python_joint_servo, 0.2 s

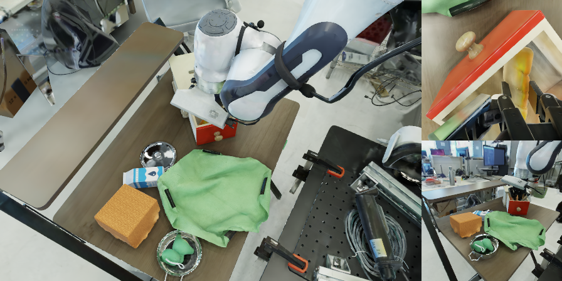R joints -19 41 12 -108 -31 154 100, 648 -83 51, 12 -11 -99, 99 12 11, 27. Camera 359 363 730, 30 -46 -84, -84 -54 0
arm.servo_j([-0.327, 0.710, 0.205, -1.889, -0.538, 2.681, 1.751])
arm.gripper.move(0.027)

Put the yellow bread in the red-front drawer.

arm.servo_j([-0.327, 0.706, 0.204, -1.892, -0.539, 2.683, 1.754])
arm.gripper.move(0.000)
